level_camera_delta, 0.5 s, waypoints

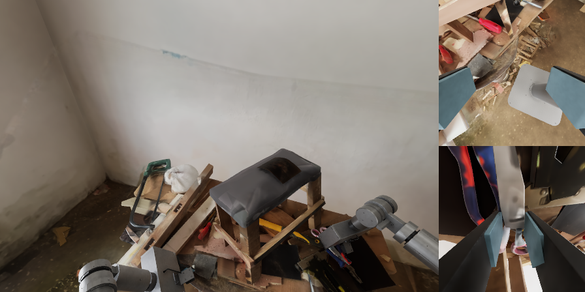R 400 714 424, -15 97 20, -94 -7 -34, 24. L -67 632 245, 55 81 23, 39 0 -92, 82. Base. Camera 793, 0 57 82, 100 -1 0

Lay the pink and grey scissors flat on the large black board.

R599505534506539499481 L500500500501500500501 B500500500
